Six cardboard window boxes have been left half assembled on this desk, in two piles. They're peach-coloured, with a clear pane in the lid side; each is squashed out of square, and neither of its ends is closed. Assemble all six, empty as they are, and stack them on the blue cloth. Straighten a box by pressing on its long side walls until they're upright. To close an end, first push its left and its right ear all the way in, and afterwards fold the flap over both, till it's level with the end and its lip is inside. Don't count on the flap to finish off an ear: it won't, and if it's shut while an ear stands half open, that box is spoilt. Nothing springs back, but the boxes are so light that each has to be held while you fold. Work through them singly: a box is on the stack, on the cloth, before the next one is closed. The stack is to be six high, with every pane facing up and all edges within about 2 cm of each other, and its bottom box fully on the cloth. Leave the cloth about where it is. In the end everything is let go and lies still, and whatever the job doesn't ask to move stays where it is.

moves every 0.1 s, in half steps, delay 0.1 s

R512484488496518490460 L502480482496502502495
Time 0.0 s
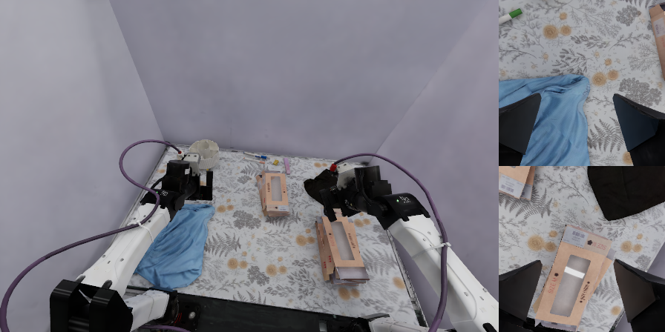C549 R583649339490578562592484535088 L456657359510565576600494492093

R525466473494536482460 L503458466494504506495
R522472431491552474460 L506474424486500508500
R519480395493560470474 L511482392486498510500
R506506356493564468478 L518500353488498510500
R500516334497566468489 L517524331484498510500
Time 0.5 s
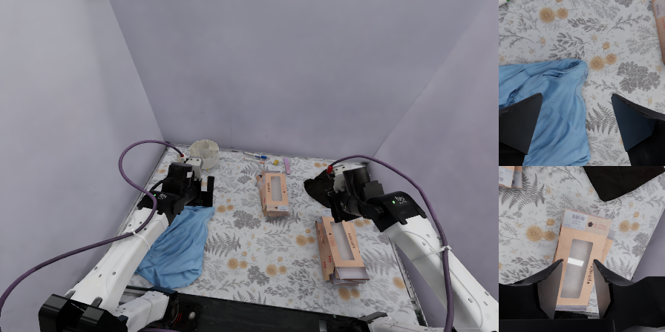C549 R579648324513581557595473517030 L460655342510570571599498489089

R496534336497560464500 L523546325482502510500
R494548346495554460500 L525552331484504510500
R503558374497546458500 L526560355486508508500
R509558398499538458500 L525564375490510508500
R518552435501532466500 L512562422492504508500
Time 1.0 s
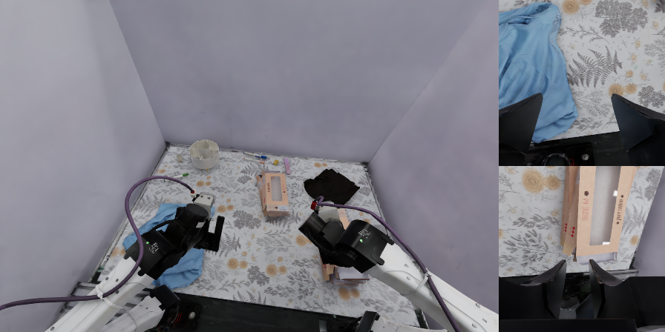C549 R571657298535581546591458505029 L470662314517574565597500475089

R519544463503526478500 L507558454494500506500
R522522485508518486500 L498538484498494504500
R522508495510512488500 L494518500500492502500
R518496502510506490500 L498500506504494498500
R518494504508504490500 L498494508504496498500
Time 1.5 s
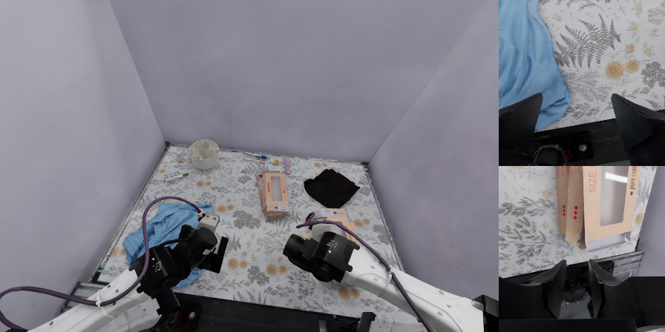C549 R571664293543580542589454496029 L471670307516577561596501472089

R518492504506502488500 L500494508504496498500
R520492503506500488500 L500496508
R518494504504500488500 L500494508
R514496502504500490500 L500494506
R510496500502500494500 L500496504
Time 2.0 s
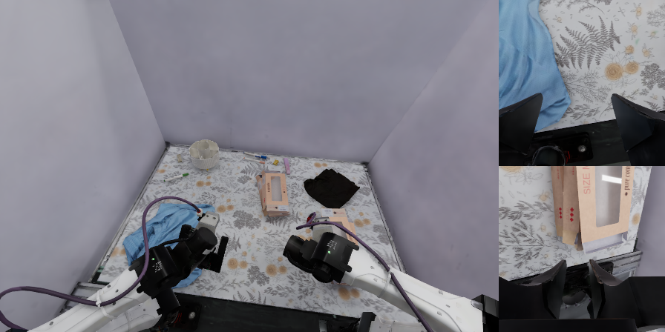C549 R573663294547577543587451494029 L471670308516577562596501473089

R504498500
hold
hold
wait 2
R504508500502498502500
R510516500506496504500
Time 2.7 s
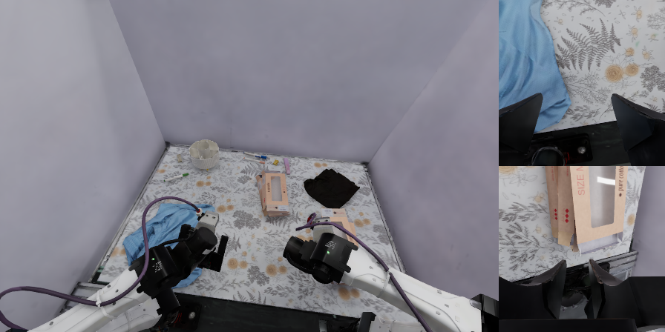C549 R574663294548576544586449493029 L471670308516576563597501474089

R518524502506496502500
R518524508506496506500
R514524512506498508500
R514526512504498506500
R512526512504498506500
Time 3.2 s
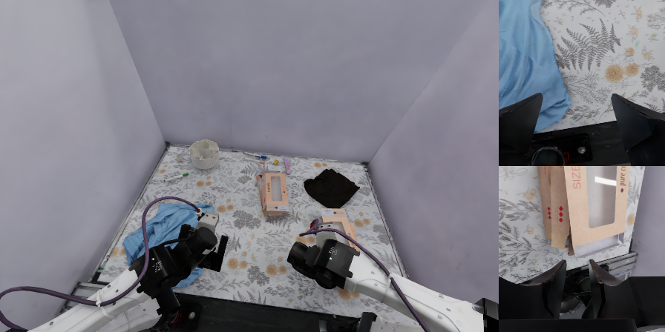C549 R579669292550575543585447493029 L471670308516576563597501474089

R508524512504496506500
R500522508502496506500
R494522504500498508500
R492514504500498506500
R492510504500498506500
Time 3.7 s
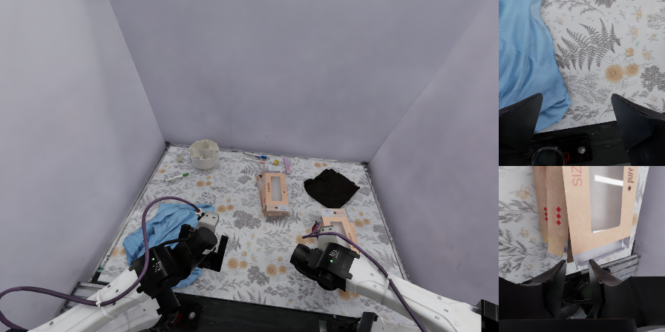C549 R581673292550575543585447494029 L471670308516576563597501474089

R492504506500498506500
R492504504500498506500
R492504504500498506500
R494504504
R494502502
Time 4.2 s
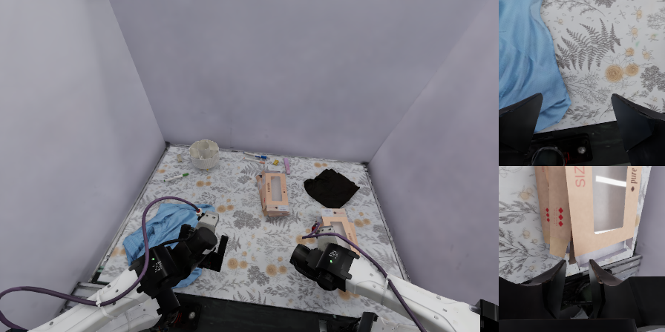C549 R580674292549575544585448494029 L471670308516576563597501474089

R496502502
hold
hold
hold
R500500496
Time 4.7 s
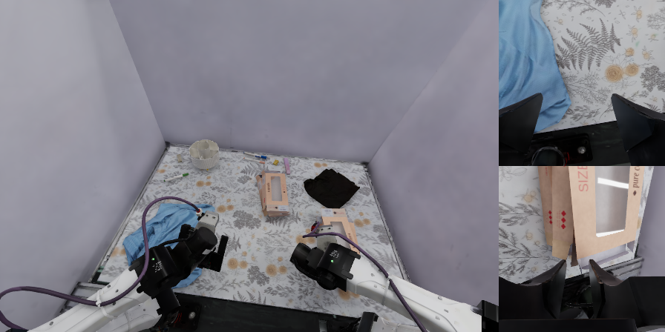C549 R580674293548576545586449494029 L471670308516576563597501474089

R500500496
hold
hold
hold
hold
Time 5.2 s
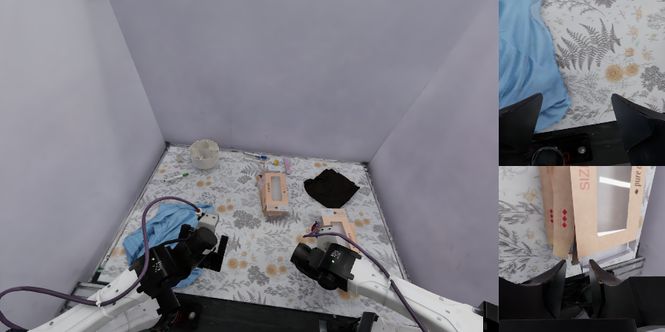C549 R579674293547576544586450495029 L471670308516576563597501474089

R496504496494496500471
R490506494490492502471
R488504490487490522483
R486502486485492542500
R486496486488492562500
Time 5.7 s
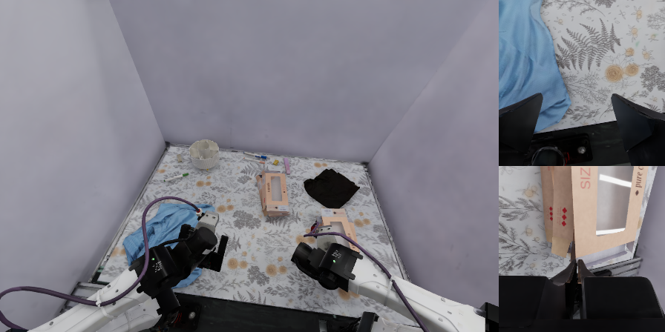C549 R580673292539582543591458497002 L471670308516576563597501474089

R482492486488490572500
R486488490490490568499
R490484494492490564499
R494472496495492550499
R498462498497494540499
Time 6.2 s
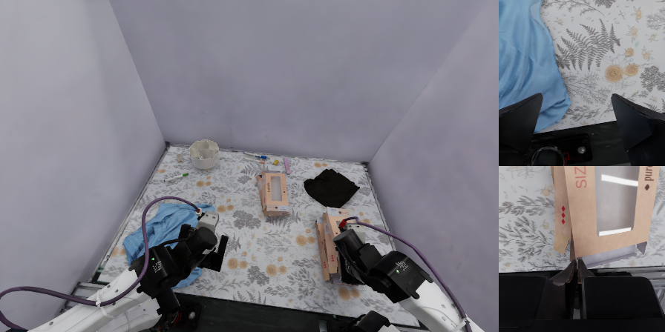C549 R584669291510590542599493491002 L471669308516576563597501474089

R494452496495492524499
R492442498492492514499
R484432502496488504499
R480428511502486498499
R460444511506472498499
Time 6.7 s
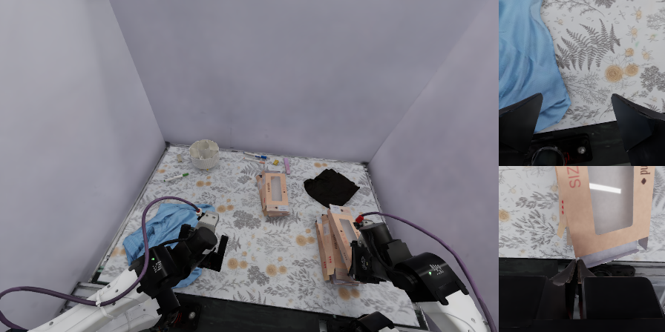C549 R584659291501592540600501494002 L471669308516576563597501474089

R442464512508458502499
R418480510510440506499
R400484513510430510499
R378508515508414510499
R366530518508404510499
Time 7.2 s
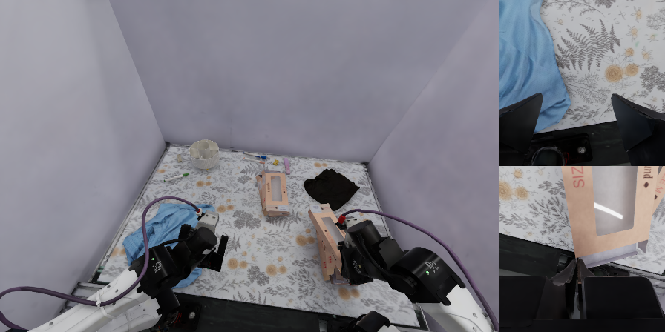C549 R572658289488592538596501528002 L471669308516576563597501474089

R357552526508398510499
R351568532508396510499
R349578544508402512499
R349582550510406516499
R355568556512418518499
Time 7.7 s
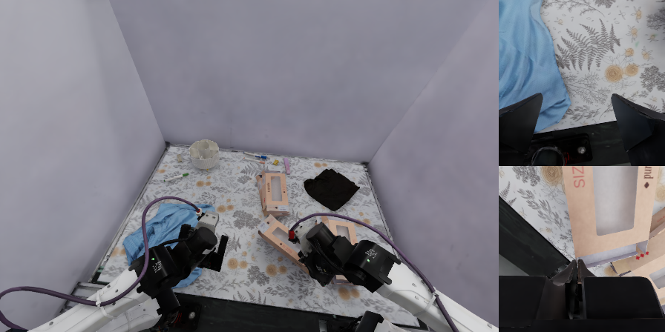C549 R549675292471594520562502579002 L471669308516576563597501474089

R358552560515426522499
R372534559515440522499
R382520559515452522499
R415520546518470516499
R449530531518484510499
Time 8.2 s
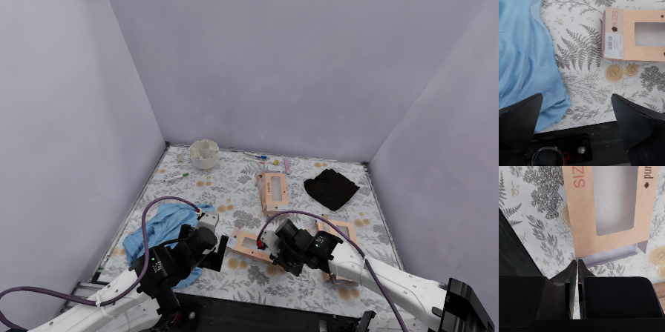C549 R534686299465593512538502593002 L471669308516576563597501474089

R470534519518494506499
R484544516518500502499
R482532514528502499499
R476522513536502501499
R474518503536496501499
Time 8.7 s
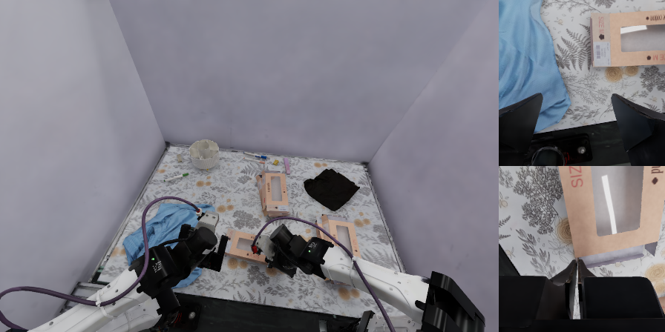C549 R534694299467592521534491594002 L471669308516576563597501474089

R476516497532496503499
R480504503522498505525
R480500509516502506525
R480494515510504508522
R478492515508504510500
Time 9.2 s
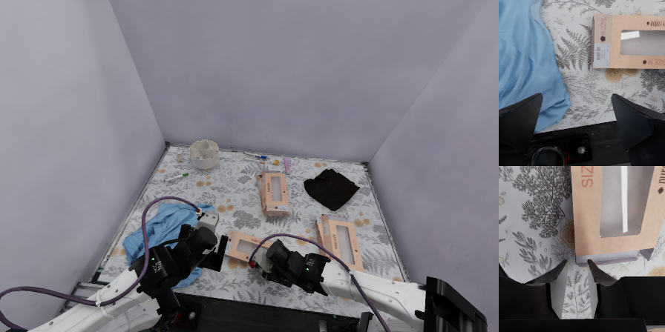C549 R534696297468590528531482593026 L471669308516576563597501474089

R478492511506504508500
R480494511506504508500
R482494508506502506500
R486496504504502506500
R492498502
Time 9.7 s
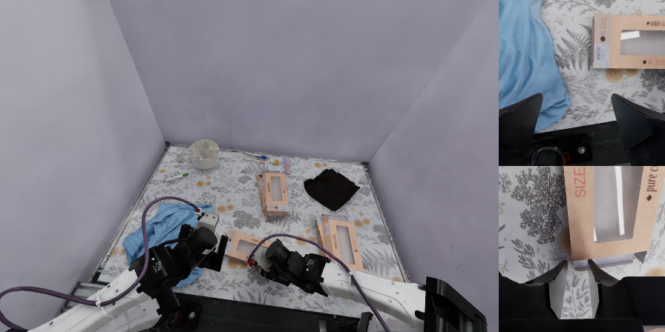C549 R532695298465589531532480593026 L471669308516576563597501474089

hold
hold
hold
R502484494500500496500
R504468488500500492500
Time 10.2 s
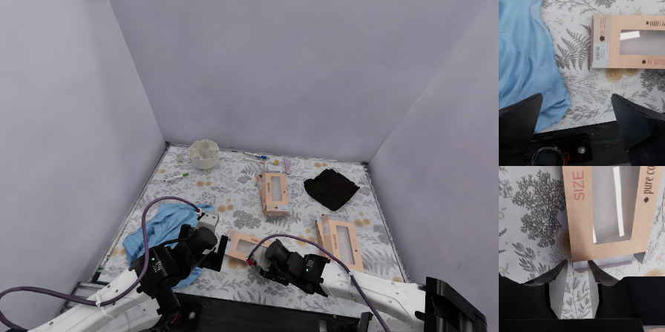C549 R531695298465588532533480592026 L471669308516576563597501474089

R500442484500498496500
R492414482500496500500
R488422492492492504480
R490444498484490502480
R494476512476490501486
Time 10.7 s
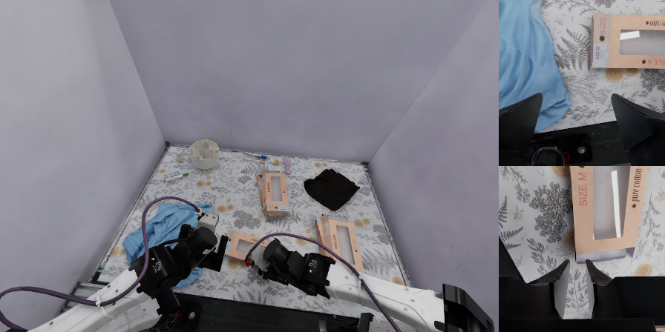C549 R527683298462587530532482593003 L471669308516576563597501474089

R497494524472488499500
R489500540468488499500 L496500502502496500500
R479498551468486501500 L494500502502492500500
R472492563466486505500 L510484504502488498500
R470492569464486507500 L526470503502486498500
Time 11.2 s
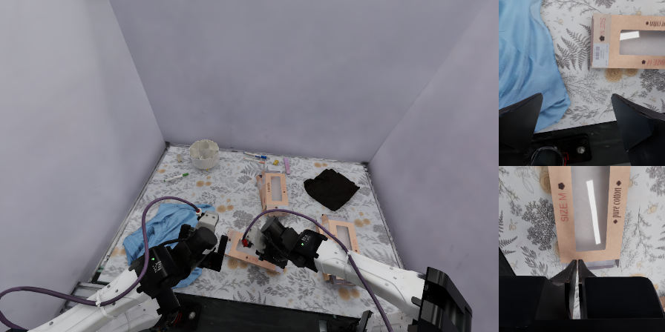C549 R524684308461590519532494595003 L471669308516576563597500476089

R472492573462486507500 L574474502506490494500
R472494573462488507500 L610492501506494492500
R476496565464488507500 L632532490504498494500
R478496557464488507500 L644548488506496494500
R481496545470488507500 L632560490508496494500
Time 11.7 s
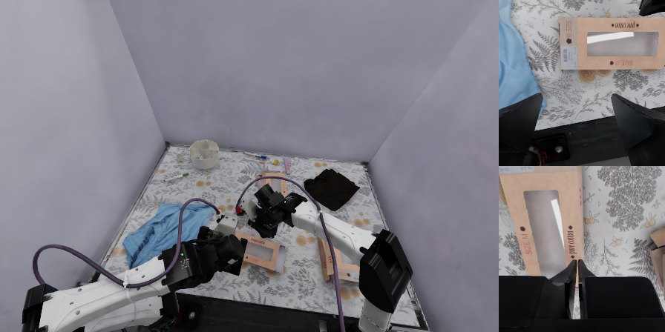C549 R517684328458590505532510594003 L490671304517578560596502471089

R483494540474490507500 L618564493508496492500
R492506518480492503500 L572560500510494492500
R500516506486494498500 L536560503508494494500
R508516490488494498500 L512542506508494496500
R508508488490494500500 L496534506506494500500
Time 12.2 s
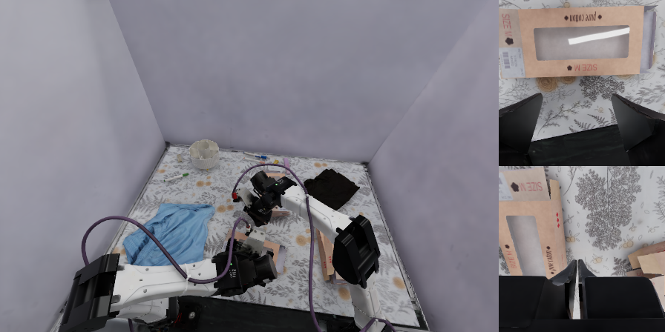C549 R514686336457590500531515594003 L505683301518578560595501470089

R506502488492494500500 L492520508506494502500
R506500488492494500500 L490516508506496504500
R506500488492494500500 L486518506506496506500
R508500490492494500500 L486518506506496506500
R506500490492494500500 L486516504506498506500
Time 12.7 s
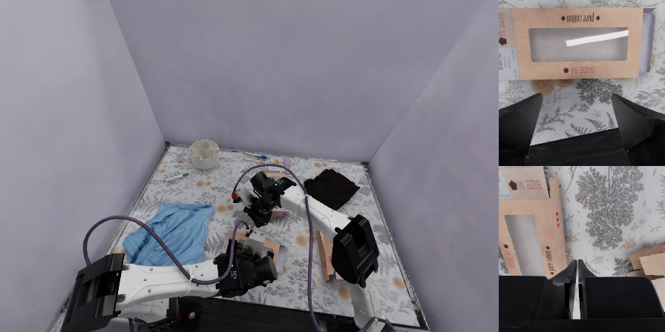C549 R514686336457590499530516594003 L506684302518577561596500471089

R504500492492496502500 L488512502504498504500
R502498498 L494504502
hold
R500496502
hold
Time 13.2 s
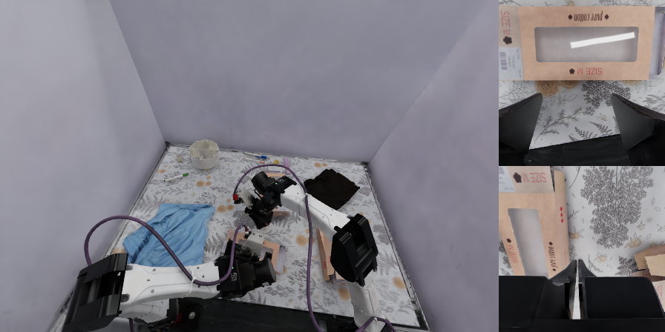C549 R515686335456590494528520594003 L504685302516576563596502472089

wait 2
R508522492 L528502491492502496500
R516542482 L558506482486506490500
R515562480 L544530483486506494500
R512560484500500500500 L528546483486506496500
R494530496508500504500 L514544496490504496500
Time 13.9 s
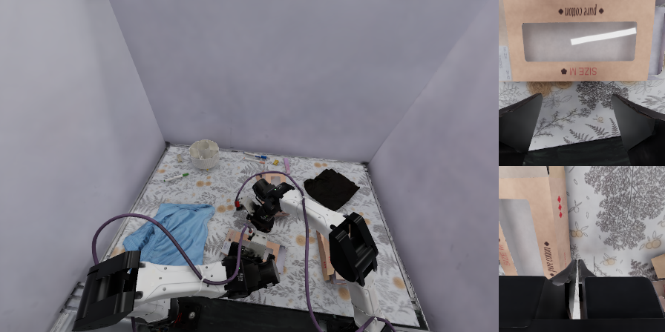C549 R518697330460591489529524593003 L507690301516578560596502471089

R486520498510500506500 L504546504492504500500
R486512498510500506500 L504534510496502500500
R486504504510500506500 L508520516502498500500
R484496504510500506500 L508510512
R486496504508500504500 L506506508
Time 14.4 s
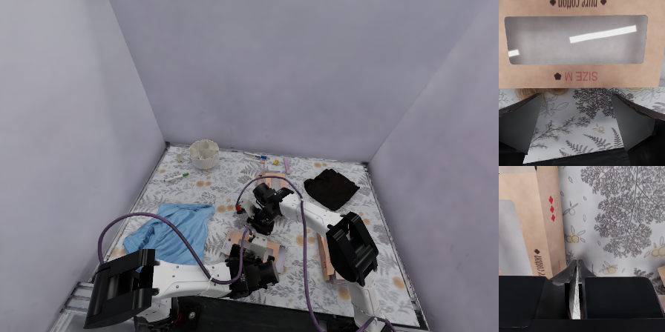C549 R517699332457590493529521593002 L507696302515579560596503472089

R490496500506500504500 L502500508
R492496496 L500498508
R494496494 L500500506
R494496492 L500500506
R496496492 L498500506
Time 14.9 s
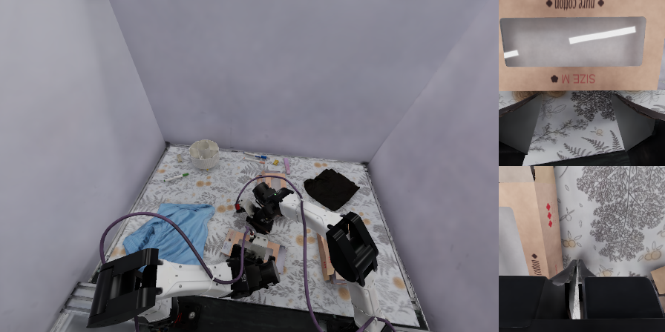C549 R517699332457590494528520594002 L508696302516578560596502472089

R496498492 L498500506
R496498494
R498498496
hold
R504498500
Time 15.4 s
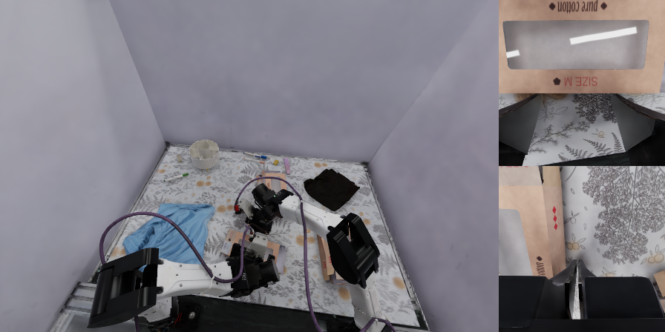C549 R515699331456590494527519594002 L507696303515578560596503472089

R504498500
R504498500
R504498500
R504498502
R504498502
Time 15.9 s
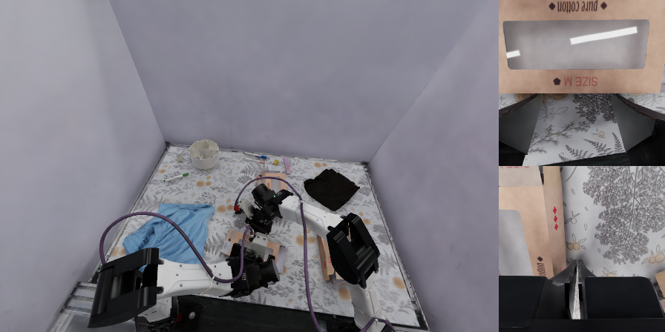C549 R516699331456590494528520594002 L508696303515578560596503472089

R504498502
R504498502
R504498492 L514492506500502494500
R502496482498502496500 L526486513500502490500
R501496468492500498500 L533478523504500488500
R497496460486500498500 L537472527508498486500
R495496456482498500500 L543466531510498484500
R495496446476498501505 L549458539513496480500
R492494440474498501505 L551454545515494478500
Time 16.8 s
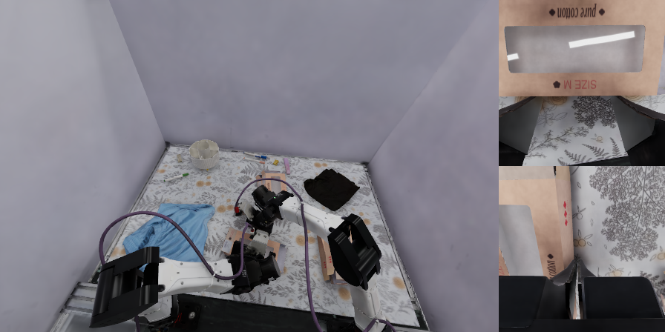C549 R516699329457590494529520594002 L508696305516578561596503472089

R492494430470498501505 L553450553519492475500
R488494432470498501505 L549452551517492476500
R486494432472498501505 L545452549517492476500
R482494432472498501505 L541454549517492476500
R480494435472498503505 L539456549517492476500
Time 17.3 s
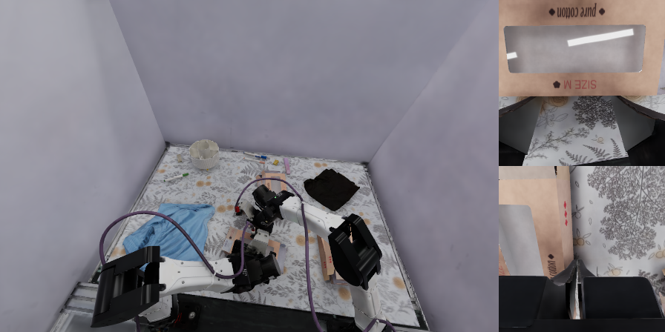C549 R517699330457590494529520594002 L509696306516578561596503471089

R480494433472496503505 L537456549519492475500
R480494431472496503505 L535456549519490475500
R481494452482496500505 L527468535512494482500
R481496476492496500505 L517480522506496486500
R492494498496496498496 L496488500500496494500
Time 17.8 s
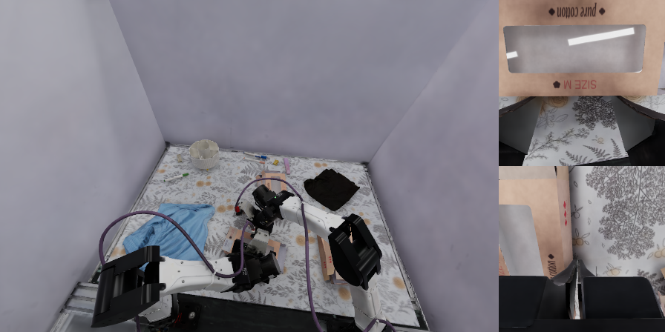C549 R517699330458590495529519594001 L509696306516578560596503471089

R500494518500496498500 L473496479496496504500
R505482528498496498500 L477476475500496502500
R511480534494496500500 L481456468
R505458546498496502500 L487438474500500500500
R501444552502498504500 L496424482
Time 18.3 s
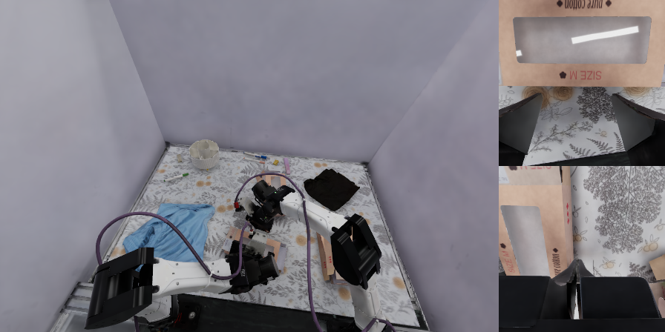C549 R517692334458590495530519594000 L506693303514579560596505471089

R499460536 L500438492
R496484516498494502500 L496460492
R502514500494494498500 L492482490
R502522498492494498500 L492490490
R498520504494494500500 L496488492
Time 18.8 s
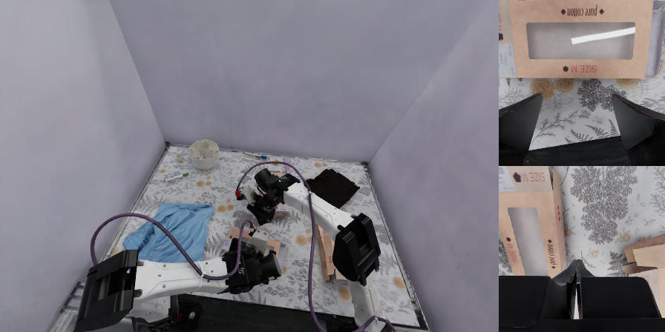C549 R517685337457590497530517594000 L506686303514579560596505472089

R496520506496494500500 L500486492
R496518508 L502486494
R498510506 L504486496
R498500506 L504490500
R496494504
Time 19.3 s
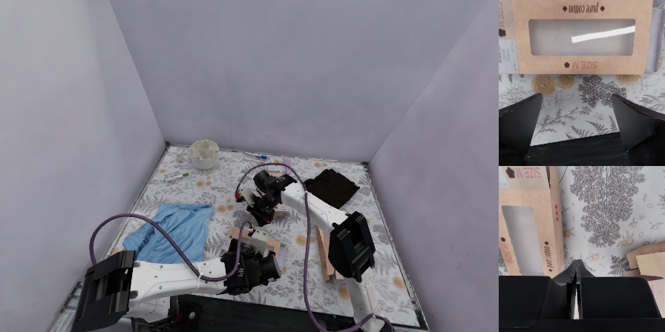C549 R517688338457590494528519594000 L506685302515579560596503472089

R496494502
R498498500
hold
hold
R496480506498524502500 L504492494490508496460
R496462512496546502500 L506484488482516494460
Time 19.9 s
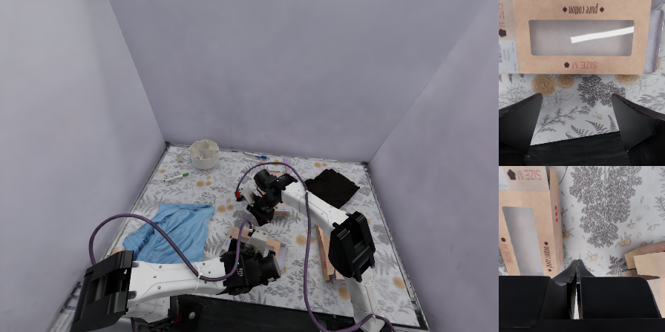C549 R517688338457590494528519594000 L506685302515579560596503472077

R500464508492568502500 L496486492474520489460
R506466506492582500500 L484496500472524485460
R516468490490596500500 L464506513467524481460
R523470473488608502500 L454518517465528477470
R525472457486616504500 L443524528465528475491
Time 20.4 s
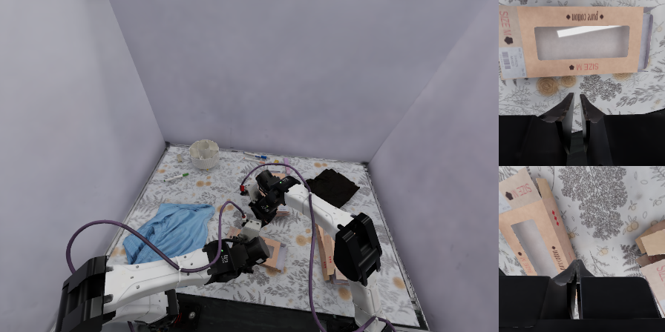C549 R519687334458591502564528572000 L501681307526583549594489469000

R521474451486622506500 L445520533467530469500
R519476453486622506500 L445516541467528469500
R519480453486620506500 L445512547469528467500
R515486458490608508500 L451514545471526469500
R517490460492598506500 L457514543473524469500
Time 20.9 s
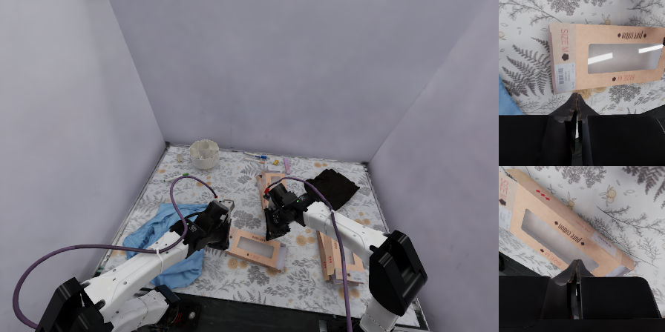C549 R525684321464592515593534514000 L483684321536587534592471475000

R513500474496582506500 L471514537479522471500
R512508484498570504500 L479514535485518470500
R508516496496552502500 L494522514489514478500
R504520500494538500500 L506526500492512484500
R502512506498524500500 L516516496496512486500
